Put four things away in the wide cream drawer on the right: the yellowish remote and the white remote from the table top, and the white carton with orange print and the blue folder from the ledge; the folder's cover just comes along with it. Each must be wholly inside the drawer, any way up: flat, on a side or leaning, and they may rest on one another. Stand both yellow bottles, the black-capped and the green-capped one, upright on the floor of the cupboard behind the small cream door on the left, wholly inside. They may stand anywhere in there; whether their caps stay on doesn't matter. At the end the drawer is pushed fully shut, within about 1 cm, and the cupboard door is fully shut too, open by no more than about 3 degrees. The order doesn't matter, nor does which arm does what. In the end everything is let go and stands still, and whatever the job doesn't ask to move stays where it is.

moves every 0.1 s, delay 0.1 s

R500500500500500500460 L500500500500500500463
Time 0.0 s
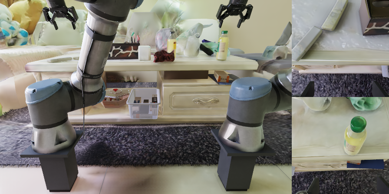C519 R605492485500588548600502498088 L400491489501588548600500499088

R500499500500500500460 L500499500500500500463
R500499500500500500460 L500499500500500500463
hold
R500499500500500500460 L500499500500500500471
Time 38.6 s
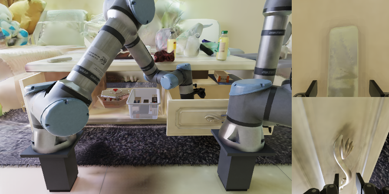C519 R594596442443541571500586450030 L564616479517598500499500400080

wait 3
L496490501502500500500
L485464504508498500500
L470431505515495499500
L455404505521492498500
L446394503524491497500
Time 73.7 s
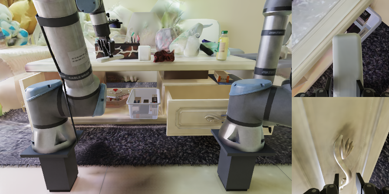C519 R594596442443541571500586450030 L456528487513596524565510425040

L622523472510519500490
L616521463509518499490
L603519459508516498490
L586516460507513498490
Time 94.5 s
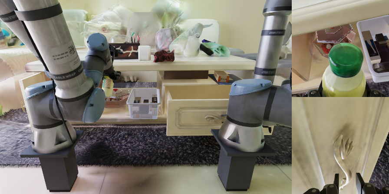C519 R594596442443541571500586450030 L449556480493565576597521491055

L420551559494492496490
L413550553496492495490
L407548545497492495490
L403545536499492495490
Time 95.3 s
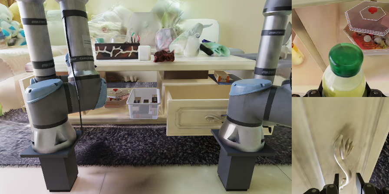C519 R594596442443541571500586450030 L408578503487570570599514504055

L417526496506493497490
L425522492506493498490
L435518490506494499490
L446514489506494499490
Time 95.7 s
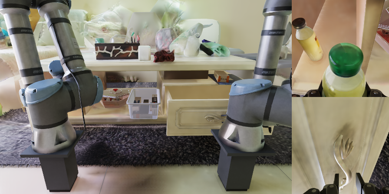C519 R594596442443541571500586450030 L387585503484567572599511511055

L457510490505495499490
L470507492504497499490
L481505495
L490503497
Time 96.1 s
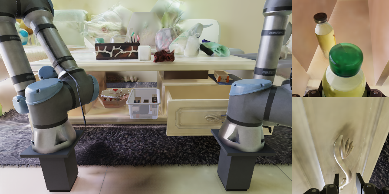C519 R594596442443541571500586450030 L376588500482564574598511515055

L495502499
L498502499
L500501500
hold
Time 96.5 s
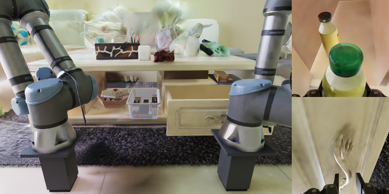C519 R594596442443541571500586450030 L374588500481563575598510516055

L499504507500501500490
L497511524501504498490
L494521549503509496490
L494530573505513494490
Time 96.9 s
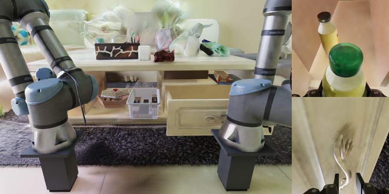C519 R594596442443541571500586450030 L374589502483563576598510515055

L497534591506517492490
L501532594506517492490
L504525581505515493490
L505516557503510495490
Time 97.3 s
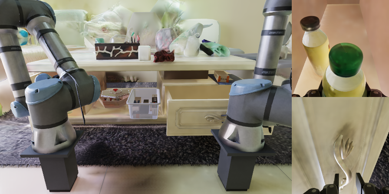C519 R594596442443541571500586450030 L372597521496560580600504503055

L504509535502506497490
L503505519501503498490
L502502509
L501501505
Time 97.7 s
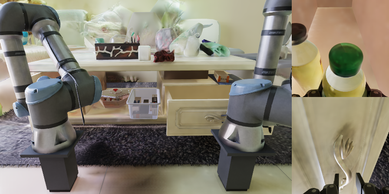C519 R594596442443541571500586450030 L373600531503559581600500496055

L501500503
hold
hold
hold
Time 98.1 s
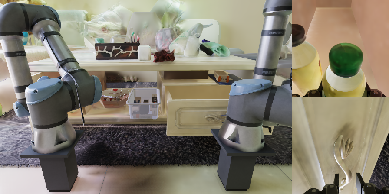C519 R594596442443541571500586450030 L373600532504558581600500496055

hold
L499499499500500501522
L499499499500500501522
L499499499500500501522
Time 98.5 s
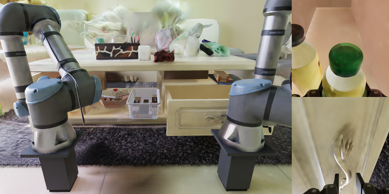C519 R594596442443541571500586450030 L373600532504559581600500496055

L500499499500500501522
L500499500500500500522
L500499500500500500507
hold
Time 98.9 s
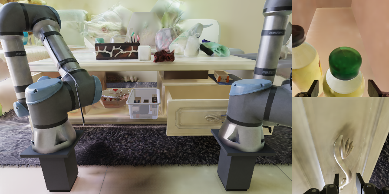C519 R594596442443541571500586450030 L373600532503559581600500496077

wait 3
L500501498499500500500
L499502492497501501500
L498504483493503502500
L499507471489504503500
L501509458485507504500
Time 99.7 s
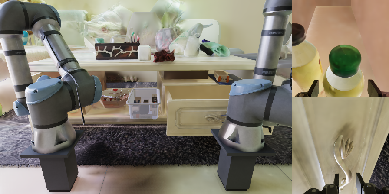C519 R594596442443541571500586450030 L373600530504561579600501495077

L507512445481510504500
L514514433479513504500
L524515423477516503500
L534516415477518501500
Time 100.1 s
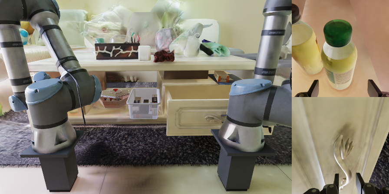C519 R594596442443541571500586450030 L374603519507572569599503487077

L545516410478520499500
L554515409480522497500
L560514412482522495500
L562512418485522494500
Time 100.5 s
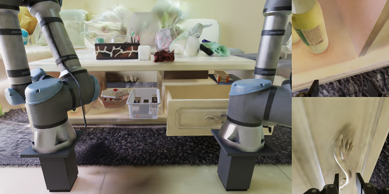C519 R594596442443541571500586450030 L384606498517583553596499471077

L560510428488520493500
L553507441491517493500
L541505456493512494500
L527503472496508496500
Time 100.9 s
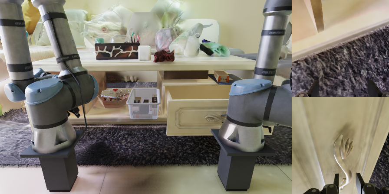C519 R594596442443541571500586450030 L398609480529587540589490456077

L516502484498504498500
L508501491
L504501496
L502500498
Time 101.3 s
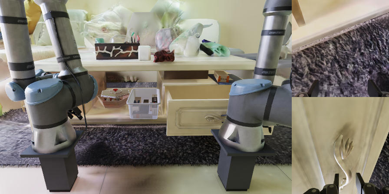C519 R594596442443541571500586450030 L403609475533587536587487452077

hold
hold
L496500499
L486500495
L472499489499500502500
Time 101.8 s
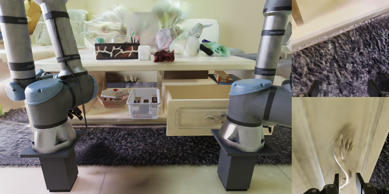C519 R594596442443541571500586450030 L403609474533587536587487452077

L456498481499499503500
L441495471498499504500
L429493459498498504500
L422489447499498503500
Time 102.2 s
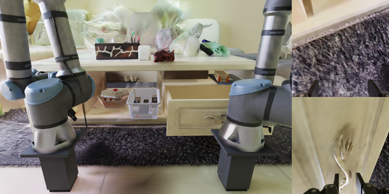C519 R594596442443541571500586450030 L394609470531588535587488453077

L421485434499498503500
L424481423
L432476414501499502500
L443472408502500501500
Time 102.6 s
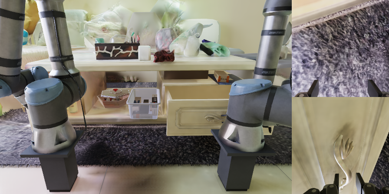C519 R594596442443541571500586450030 L375606456528589535588490454077

L456468406504500500500
L469466409505500500500
L481465415506500500500
L491466425506500500500
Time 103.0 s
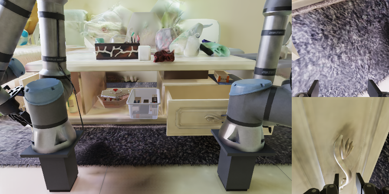C519 R594596442443541571500586450030 L363599433528589537588492454077

L498469436506500500500
L503473450506500500500
L504480464504500500500
L503486477503500500500
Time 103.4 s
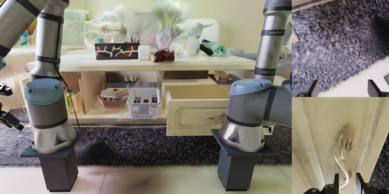C519 R594596442443541571500586450030 L361592417528587541588494454077

L502492487
L500495493
L500497497
L499498498
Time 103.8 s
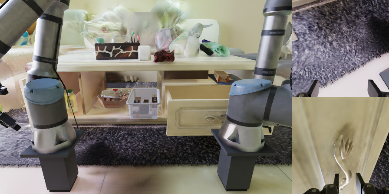C519 R594596442443541571500586450030 L362589413528586543588495453077

hold
L495498501
L485493508501502501500
L470486519503505501500
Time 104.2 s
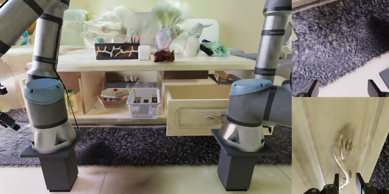C519 R594596442443541571500586450030 L362589413528586543588495453077

L454479536505508500500
L440474556508512500500
L431471579509515498500
L429471602510517497500
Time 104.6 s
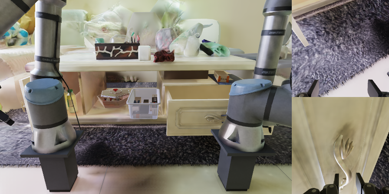C519 R594596442443541571500586450030 L352584420530585544585497448077

L446479586508513497500
L453482600508513496500
L463486609508513495500
L472488617508514494500
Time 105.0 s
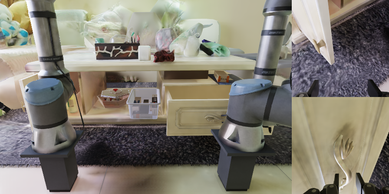C519 R594596442443541571500586450030 L337578441537581546578500438077

L481491614507513494500
L490494593505510495500
L496497565503507496500
L500499539502504497500
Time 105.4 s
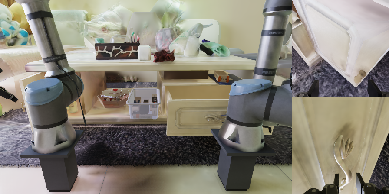C519 R594596442443541571500586450030 L331576465545576547572501430077

L501500521
L501501511
L501501506
L501501503
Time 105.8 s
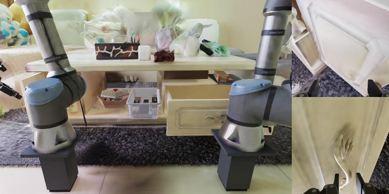C519 R594596442443541571500586450030 L331575474548575546569500428077

L501501502
hold
hold
hold
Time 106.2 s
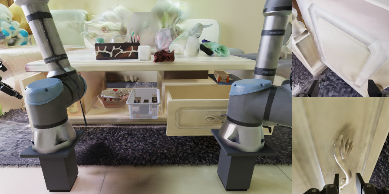C519 R594596442443541571500586450030 L331575475548574546569500428077

hold
R501499500500499499500
R503498500500497495500
R506496499500495489500
R510494497500492482500
R512491493500488475500
R513488489500485471500
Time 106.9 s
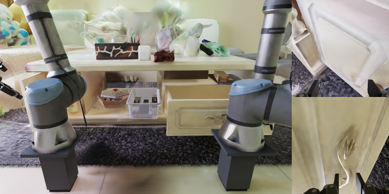C519 R595595442444546569508586450030 L331575475548574546569500428077

R514485483499481468500
R513483478499478467500
R512481474498477467500
R511481472498477470500
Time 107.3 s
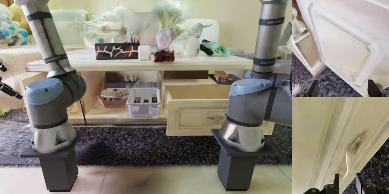C519 R598591438448560561537580453030 L331575475548574546569500428077

R509483474498480475500
R506487479498484481500
R504491486499489488500
R502495491499494493500
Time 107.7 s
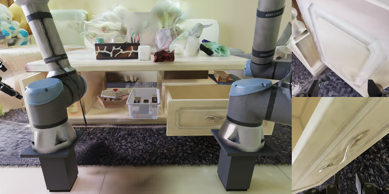C519 R600587432453572552561568460030 L331575475548574546569500428077

R502497496500497496500
R501499498
hold
hold
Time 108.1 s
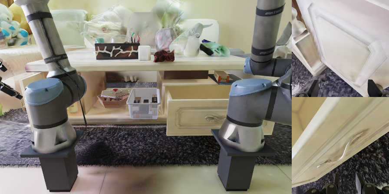C519 R601586430455574549565565462030 L331575475548574546569500428077

R503498502500499498500
R511492508500497493500
R521480516500494486500
R531465525502492479500
